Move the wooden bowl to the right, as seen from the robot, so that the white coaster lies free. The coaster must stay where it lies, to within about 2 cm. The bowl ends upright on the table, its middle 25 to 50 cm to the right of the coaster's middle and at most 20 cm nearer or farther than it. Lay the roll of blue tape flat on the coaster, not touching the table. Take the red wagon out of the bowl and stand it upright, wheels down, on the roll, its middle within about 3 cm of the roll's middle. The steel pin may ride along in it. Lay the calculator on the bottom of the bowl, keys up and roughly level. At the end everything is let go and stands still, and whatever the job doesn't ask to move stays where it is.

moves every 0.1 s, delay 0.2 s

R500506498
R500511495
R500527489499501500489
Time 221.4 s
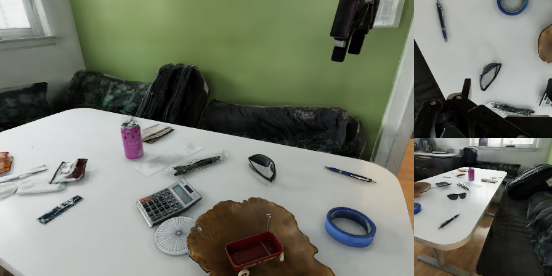C525 R570522378498599510430506428088e654427288

R499541484499502500489
R498560477498503500481
R497574471498504501490
R497582466497505501484
R498586464497505501493
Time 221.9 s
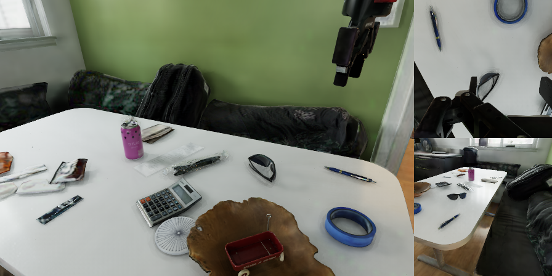C525 R571532374499600508430505428075e653427289

R498586464496505500486
R498586465496506500492
R497586466496506501488
R497586467496506501494
R496578470497505501494
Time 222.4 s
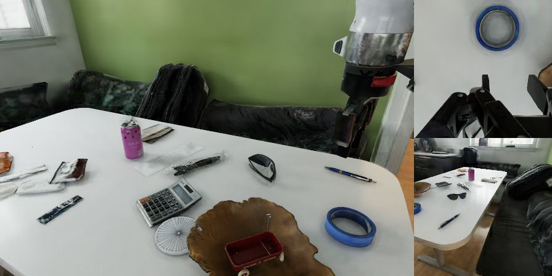C525 R571563360500600504428503431051e644427297

R496570474497505500500
R495552482498503500500
R495537489
R495521496
R494509501
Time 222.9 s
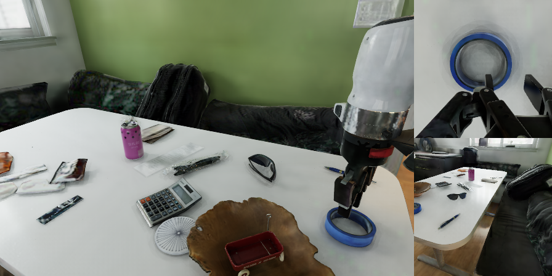C525 R572591348501600500424501435043e627433312

R494502504
R495500505
R496500505
R496500504
R497500503
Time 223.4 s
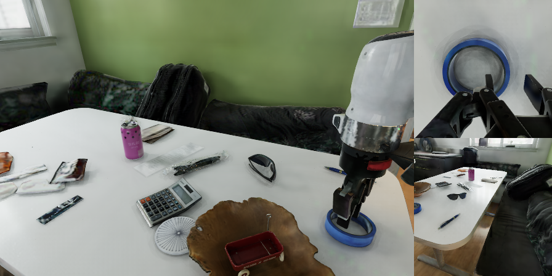C525 R572596346501600499424500435043e623435315

R498501502
hold
hold
hold
hold
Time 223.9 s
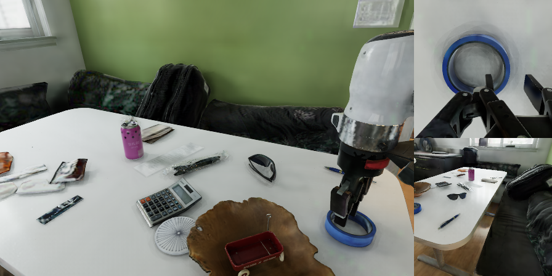C525 R571596347500600500424500435043e623435315

hold
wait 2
R500505498
R500510497
R501520496
R501528495
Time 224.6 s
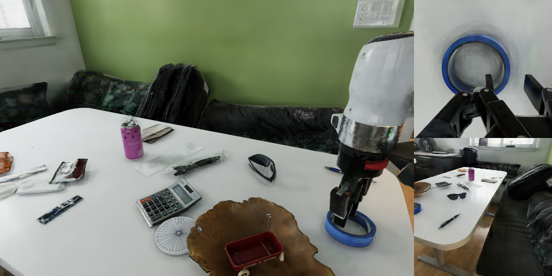C525 R571596347500600500424500435043e622436316

R501530496
R500528498
R499519500
R498511502
R498504502
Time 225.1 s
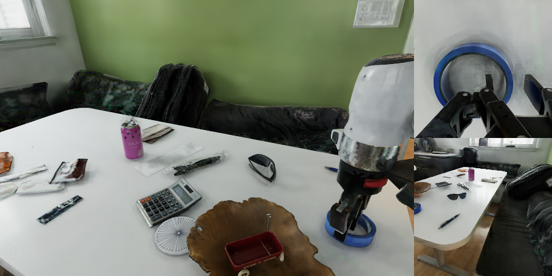C525 R571604346500600500424500435043e616440320

R499500502
hold
hold
R500499500500501500460
R500499500500501500460
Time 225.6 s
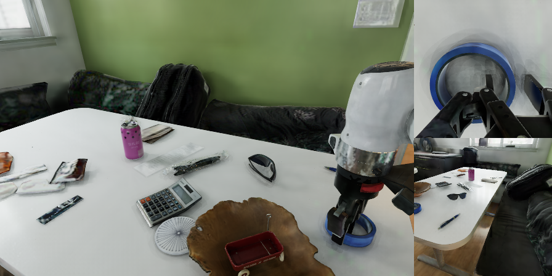C525 R571607346500600500424500435043e613442322

R500499500500501500460
R500499500500500500469
R500493500500500500479
R500487500500500500488
R492470499500500500489
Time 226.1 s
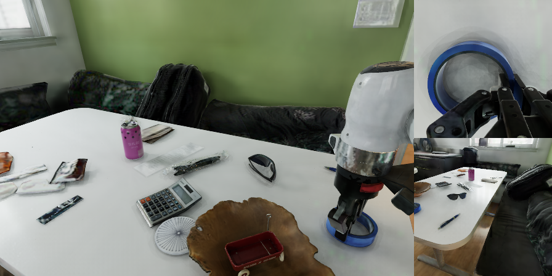C525 R571606346500600500423500436011e614442321

R485454498500500500489
R472435496499500499489
R462422495
R447425494
R437433493
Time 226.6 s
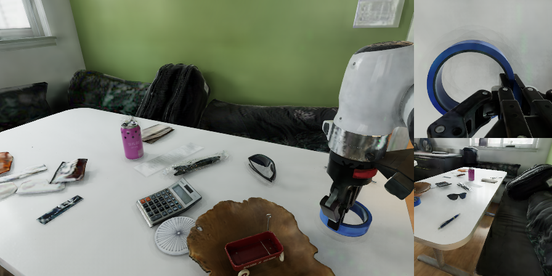C525 R564596346499600500423500436010e618438317

R426455491
R417474488498501498490
R411490488497501498490
R407500490497500497490
R405506493497500496490
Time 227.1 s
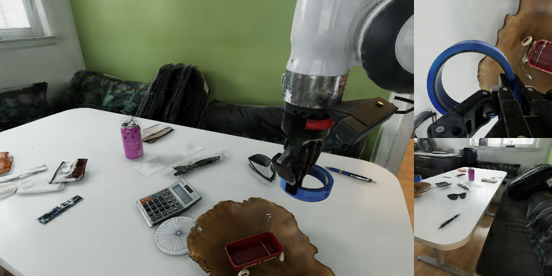C525 R538574344497600502423499436010e622434309

R403507495497500496490
R401509495497501496490
R400509495497501497490
R404522495498500497490
R408534496498500497490
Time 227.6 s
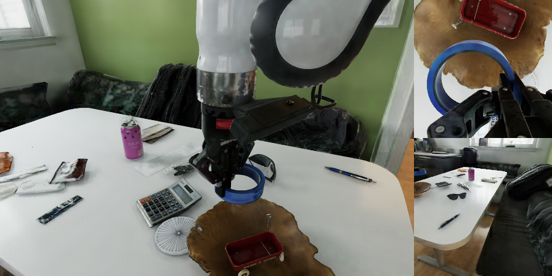C525 R507573341497600502423499436010e606444315

R423544497498500497490
R436548498498500497490
R457542500499500497490
R472533501
R484518500
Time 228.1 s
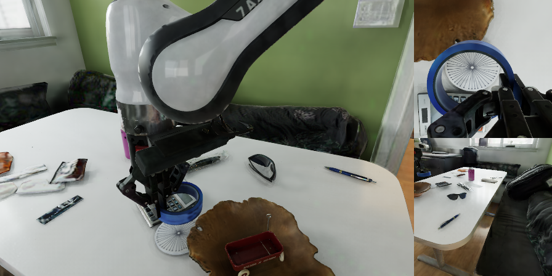C525 R476584338498600501423499436010e586468318

R491506499
R495499498
R498496497
R500497497
R500499496
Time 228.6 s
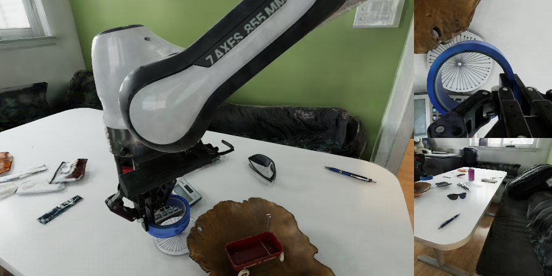C525 R471591339498600501423499436010e580478319

R500501497
R500502498
hold
hold
hold
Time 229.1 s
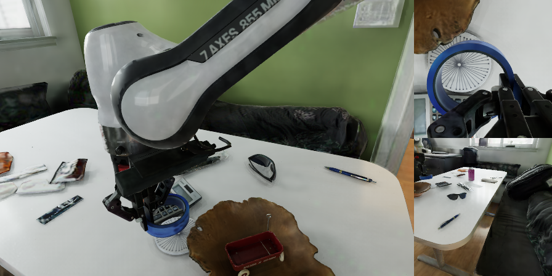C525 R471590338500600501423501436010e580479318

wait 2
R499505501
R497510502
R498523503
R499534505
R503535507
R505532510
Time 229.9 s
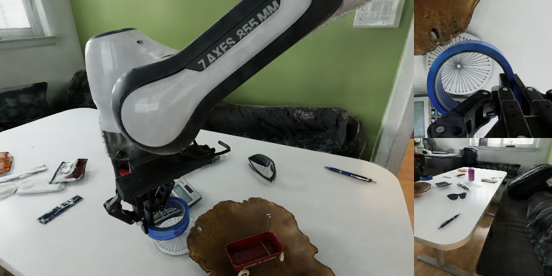C525 R471592339501600500423501436010e579480318

R506523511
R507515511
R505508508500498503490
R503503504500498503490
R501501502500498503490
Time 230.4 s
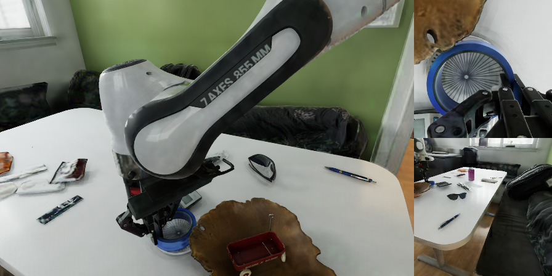C525 R474603342503600500422502437010e578486320

R501500500500498503490
R501500500500498503490
R499502500500498502490
R498502500
hold
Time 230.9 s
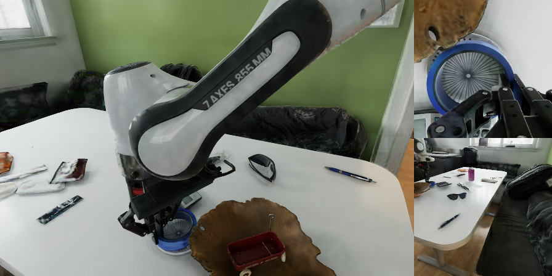C525 R474604343501600500422501437010e578486320

hold
R499500500500499501525
R499500500500499501525
R499495500500499501525
R499490500500499501516
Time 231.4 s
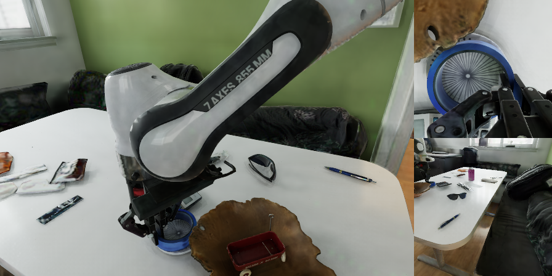C525 R474604343501600500423501436015e578486320

R501477500499500501507
R503466500
R515458499498501502500
R528456498496502504500
R549453497493504508500
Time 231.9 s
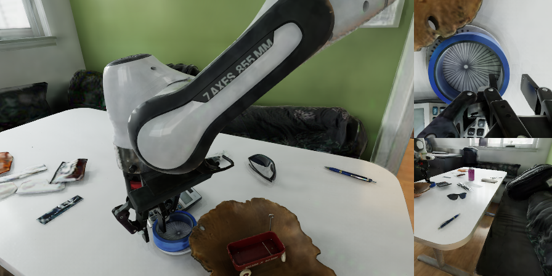C525 R472601343499600501423500436036e579484320

R566451497491505511500
R585456497489507515500
R599462495488508517500
R610471493488509519500
R615482490489509518500
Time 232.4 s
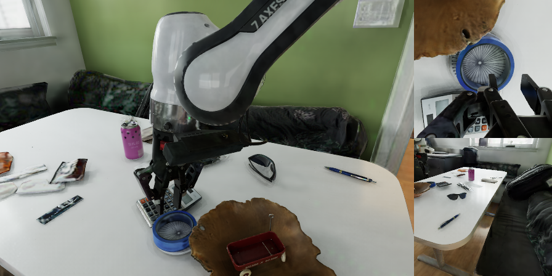C525 R480586346485599493421484440036e590465325

R595491489493506511500
R582492493495505510500
R560491494497504508500
R555489495496505510500
R549489498496505510500
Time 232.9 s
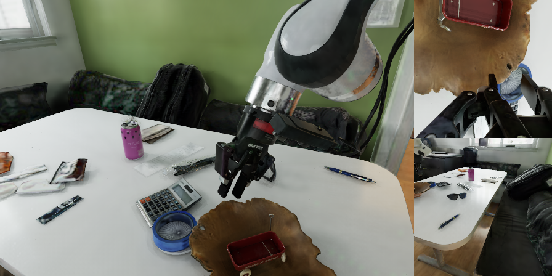C525 R511578346462590480423457454036e617445331

R556495500495506512500
R546497501495505511500
R555501500492506515500
R558512499489507519500
R563522498487508522500
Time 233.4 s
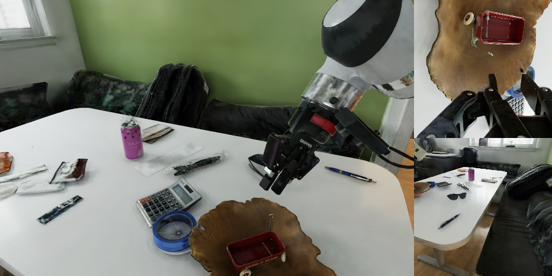C525 R532576347448583478427444462036e640443340

R552528496487508523500
R535527494488507523500
R515520492491505519500
R503514493494504514500
R495506494497502509500
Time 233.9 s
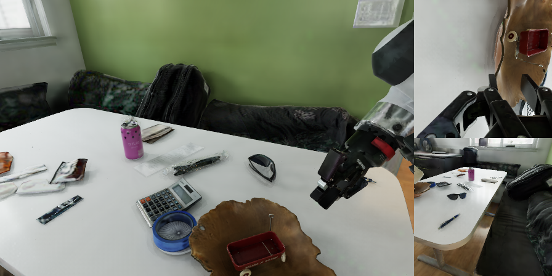C525 R557587349433569475435428475036e673463358

R493501496499501504500
R495499498
R497499500
R498499500
R498499500
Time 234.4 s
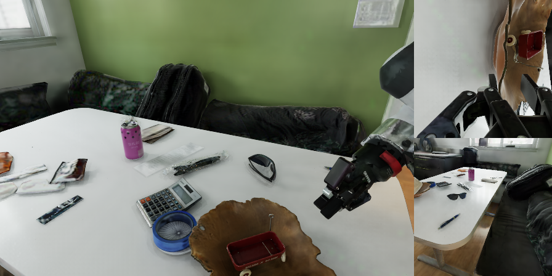C525 R557589347426562474442421480036e685478362

R498499500
R498499499
hold
hold
hold
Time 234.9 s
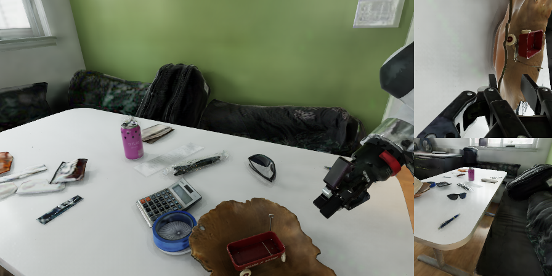C525 R557589347426562474442421479036e685478363

hold
hold
R497502499
R494505498
R486512495
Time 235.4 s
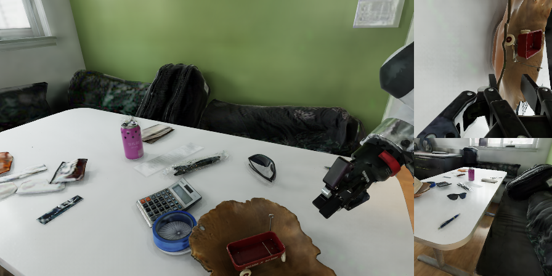C525 R557589347426562474442421479036e684479363

R479519493
R473524492
R470527492
R470528493
R472527495
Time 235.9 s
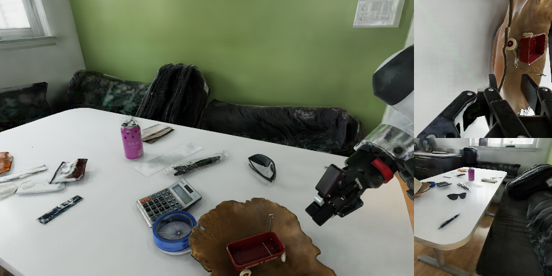C525 R552593344427563474441422478036e680486367

R477523497
R482519499
R489514502
R495510503
R499508504
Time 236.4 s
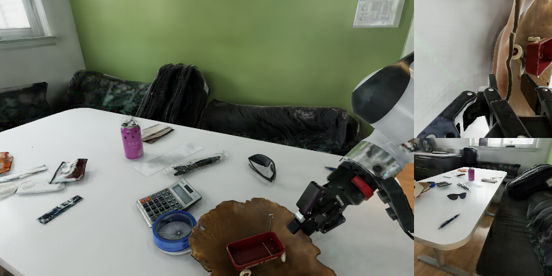C525 R543599341426562474441422479036e672498372

R501507504
R502506503
R502506502
R501505502500499501464
R501504501500499501464
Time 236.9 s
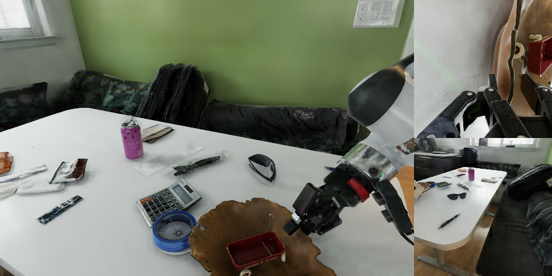C525 R542600341426562474441421480036e672501373

R500502500500499501467
R499500499500499501477
R499495499500499501486
R500491499499499501490
R506482502499500501490
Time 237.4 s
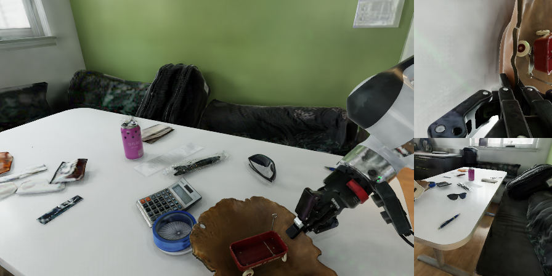C525 R542602342426562474441422480010e672501373

R511472505499501501490
R524465514499503501490
R536457520499504501490
R551459525498506501490
R561464527498508500490
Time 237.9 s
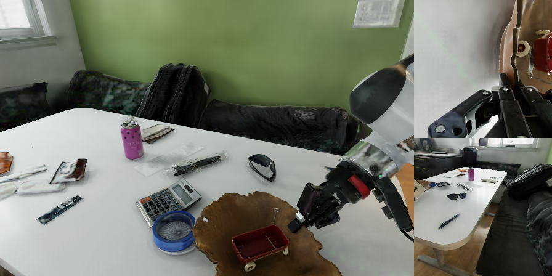C525 R544599346425562477441422480010e676499371

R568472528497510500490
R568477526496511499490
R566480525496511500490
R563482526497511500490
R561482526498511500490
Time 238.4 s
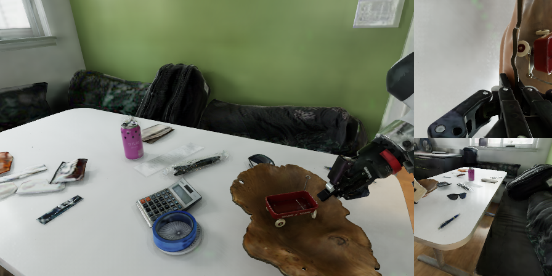C525 R563593360422562487440421487010e694486360

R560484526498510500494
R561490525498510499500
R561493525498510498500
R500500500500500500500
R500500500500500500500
